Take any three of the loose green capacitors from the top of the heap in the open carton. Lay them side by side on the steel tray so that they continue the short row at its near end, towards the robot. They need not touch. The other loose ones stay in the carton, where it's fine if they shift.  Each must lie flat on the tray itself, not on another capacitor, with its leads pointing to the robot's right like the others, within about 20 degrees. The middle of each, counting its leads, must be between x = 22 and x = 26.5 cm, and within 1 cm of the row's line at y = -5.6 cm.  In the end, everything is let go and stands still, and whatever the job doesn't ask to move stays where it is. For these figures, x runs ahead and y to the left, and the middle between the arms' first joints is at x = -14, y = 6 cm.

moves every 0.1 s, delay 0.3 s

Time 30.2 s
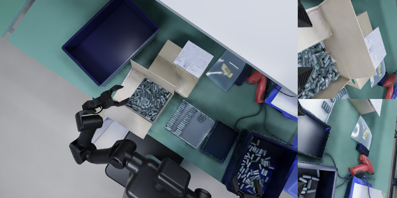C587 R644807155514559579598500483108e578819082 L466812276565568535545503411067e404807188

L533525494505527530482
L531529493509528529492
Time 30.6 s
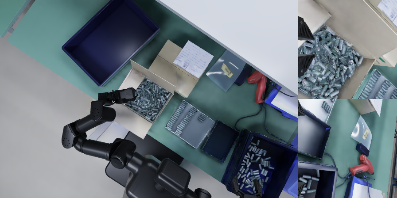C587 R644807155514559579598500483108e578819082 L480819275541589517508515402023e397785213

L525531492514528522500
L520528490512524518500
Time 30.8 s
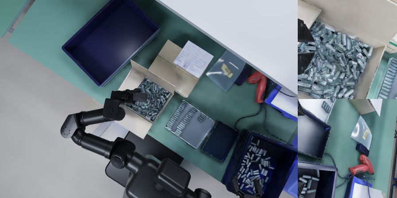C587 R644807155514559579598500483108e578819082 L486824275525595519485523404019e400775226

L515524490509519515500
L509517492505512510500
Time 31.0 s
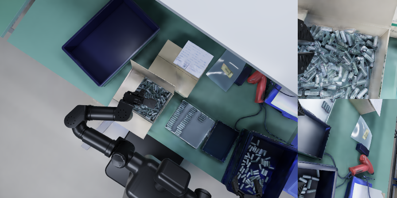C587 R644807155514559579598500483108e578819082 L492829275513595527462530413018e407768237

L505512495503507506500
L501506498502503502500
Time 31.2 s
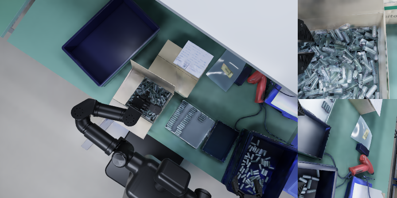C587 R644807155514559579598500483108e578819082 L496834274507594534445532423018e413766245

L499503498
hold
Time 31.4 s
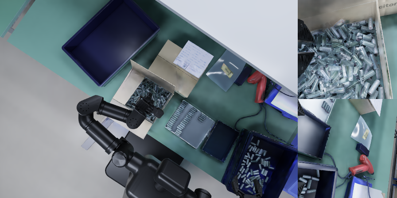C587 R644807155514559579598500483108e578819082 L498836273504593537437531429018e417766249

hold
hold
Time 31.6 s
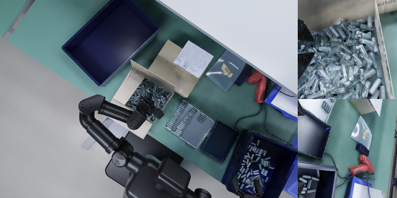C587 R644807155514559579598500483108e578819082 L498837272504592538436531430018e418766250

L500505502
L500509503
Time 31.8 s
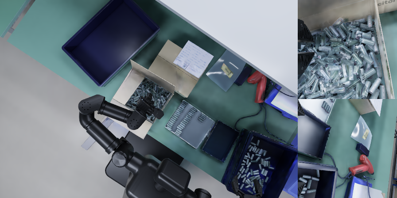C587 R644807155514559579598500483108e578819082 L498837272504592538436531430018e418766249

L499521507
L499530511
L498535513
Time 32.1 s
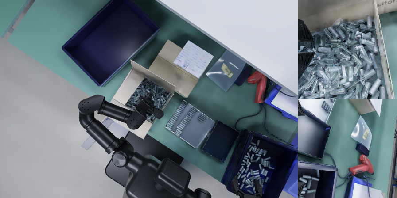C587 R644807155514559579598500483108e578819082 L498838273504592539435532431018e418766250

L499537513
L499531512499499501500
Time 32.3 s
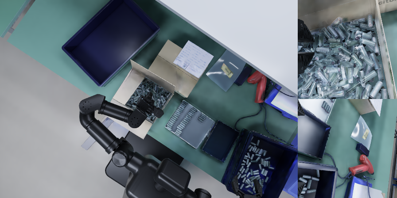C587 R644807155514559579598500483108e578819082 L499843275505592539435532431018e419767250

L499525509
L500516507
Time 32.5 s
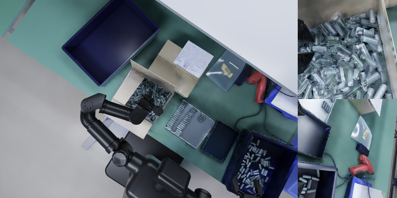C587 R644807155514559579598500483108e578819082 L498850277504592538435532431018e420768250

L499510504
L500504503
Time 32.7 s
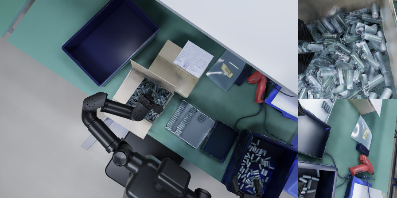C587 R644807155514559579598500483108e578819082 L498856279504593538436531430018e421770252

hold
hold
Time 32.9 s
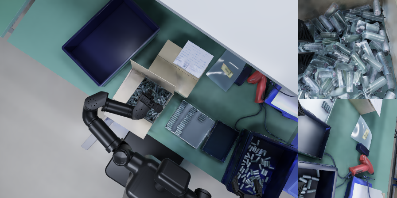C587 R644807155514559579598500483108e578819082 L498859280503593538436531430018e422770252

hold
hold
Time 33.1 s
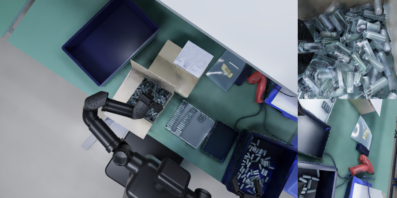C587 R644807155514559579598500483108e578819082 L498860281503593538436531430018e422770252

L501504502
L502508503
L501509504
L500508504
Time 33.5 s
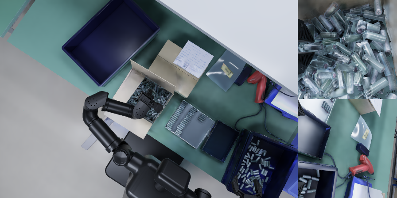C587 R644807155514559579598500483108e578819082 L498860281503593538436531430018e422770252

L500506503
L500505502
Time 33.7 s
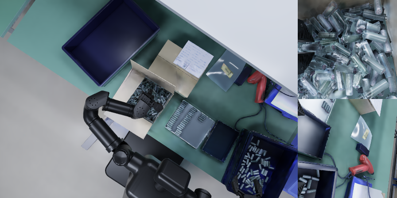C587 R644807155514559579598500483108e578819082 L499862282503593538436531430018e423771253

L500504502
L500503501
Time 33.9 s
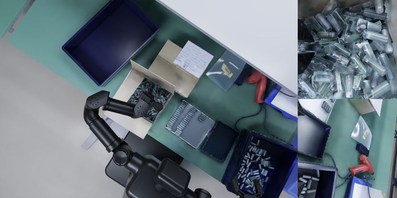C587 R644807155514559579598500483108e578819082 L499863283503593538436531430018e423771253

L500501500500500501490
L500500500500500501490
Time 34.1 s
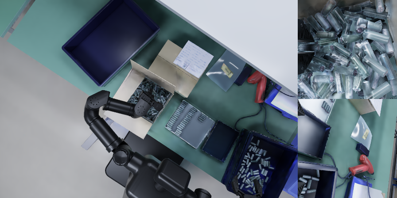C587 R644807155514559579598500483108e578819082 L499864283503593538436531430018e424771253

L499500501500500500493
L499500501500500500495
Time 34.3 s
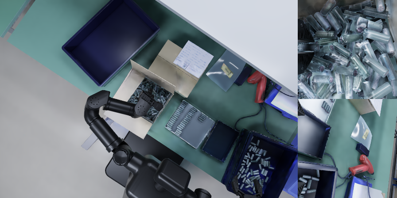C587 R644807155514559579598500483108e578819082 L499865283503593538436531430017e424771253

L499500501500500500495
L500500501500500500495
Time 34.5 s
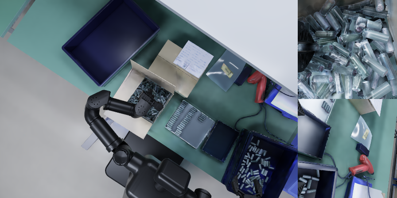C587 R644807155514559579598500483108e578819082 L499865283503593537435530430013e424771254

hold
hold
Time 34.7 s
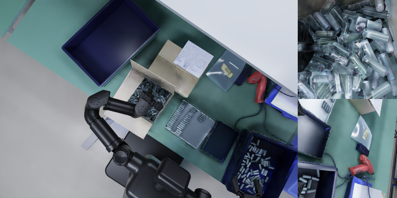C587 R644807155514559579598500483108e578819082 L499865283503593537435530430013e424771254

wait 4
L499494498
L499489496
L500477490500503500490
L500468486500506501490
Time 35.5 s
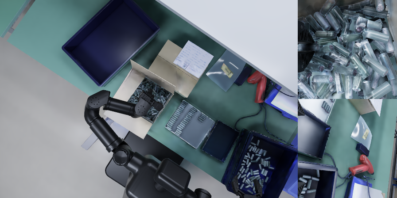C587 R644807155514559579598500483108e578819082 L499865283503593537435530430013e424771253

L508458479498517502504
L515452473497527504500
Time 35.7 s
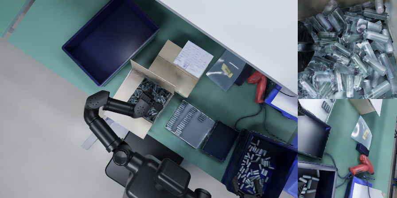C587 R644807155514559579598500483108e578819082 L498861282503593538435530430013e423770253

L527457474499534505500
L537466476499539505500
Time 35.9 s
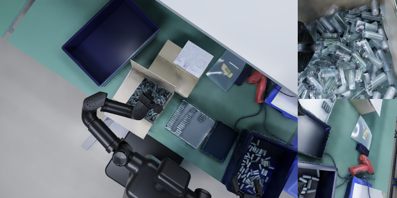C587 R644807155514559579598500483108e578819082 L499854278504593536429528435013e420769251

L544477475500541506500
L549483476501541506500
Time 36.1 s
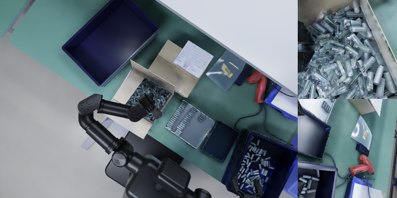C587 R644807155514559579598500483108e578819082 L502846272508594532416524452013e417767249

L551493473502541507500
L551498475503540506500
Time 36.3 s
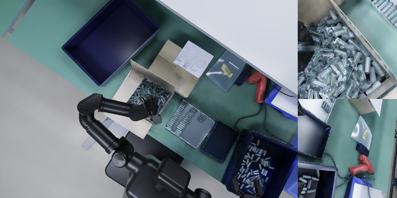C587 R644807155514559579598500483108e578819082 L511840266513595528404519478013e420763251

L550507474504540506500
L550511475505540505500
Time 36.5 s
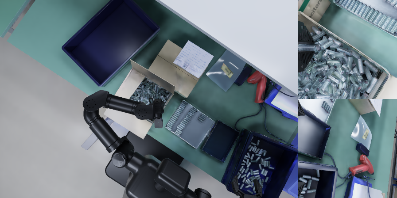C587 R644807155514559579598500483108e578819082 L521838260516596524401514509013e430759257

L550515474505540505500
L551516475506540504500
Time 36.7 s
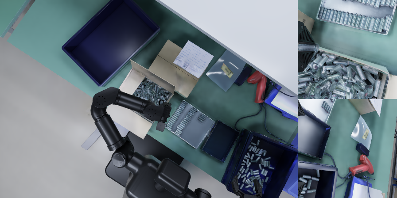C587 R644807155514559579598500483108e578819082 L532838255519596521408510538013e443754262

L550518475507540504500
L549519475507540503500
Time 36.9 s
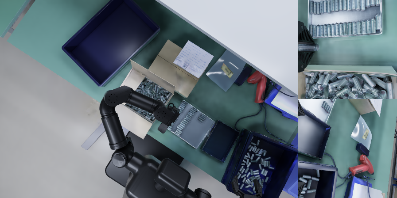C587 R644807155514559579598500483108e578819082 L542841249521596518423505564013e457752265

L548521475507540501500
L546524476507539500500
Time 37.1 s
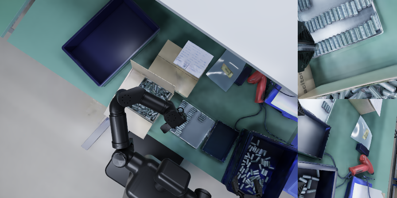C587 R644807155514559579598500483108e578819082 L553844243524596516446499584013e472750265

L544528476506538499500
L542530476506538499500
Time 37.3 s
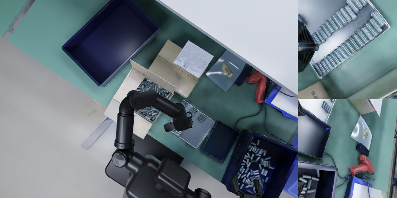C587 R644807155514559579598500483108e578819082 L563848238527595514474494596013e486750262

L535531480505532499500
L529531484504525499500e524528487
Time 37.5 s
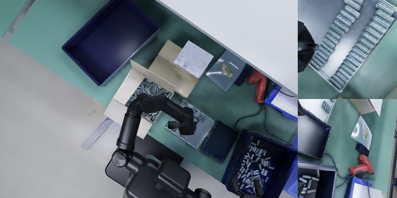C587 R644807155514559579598500483108e578819082 L573854233532594510503489599013e498751258

L520529491503517500500e515529492
L515524489501511500500
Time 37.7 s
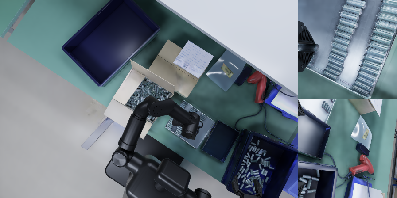C587 R644807155514559579598500483108e578819082 L583860229535593505529484594013e506754255

L510515494501506500500
L504510498500504500500
